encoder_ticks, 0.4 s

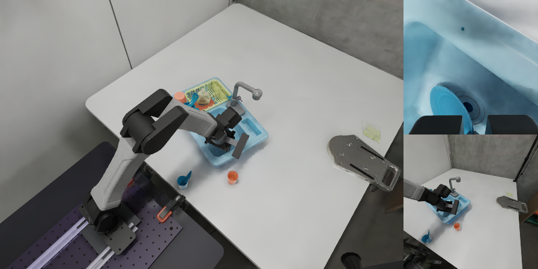R joints -10 134 81 -14 -9 70, 483 -12 76, 41 9 -91, -89 -19 -42, 2. Camera 65 -321 897, 40 36 -84, 66 -75 0
1939,3572,2971,1890,1943,2843,2

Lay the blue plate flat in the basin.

1938,3571,2973,1893,1935,2843,17
